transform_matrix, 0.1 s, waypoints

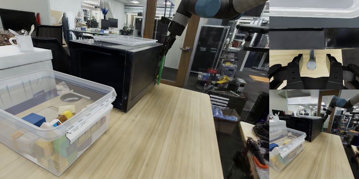R 563 -358 216, 30 0 -96, -1 -100 0, 42. Camera 378 414 332, 36 -84 -41, -90 -43 10
matrix: 0.955 -0.005 0.296 0.563 -0.006 -1.000 0.002 -0.358 0.296 -0.003 -0.955 0.216; gripper: 0.042

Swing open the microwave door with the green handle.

matrix: 0.956 -0.004 0.293 0.564 -0.005 -1.000 0.003 -0.356 0.293 -0.005 -0.956 0.211; gripper: 0.002
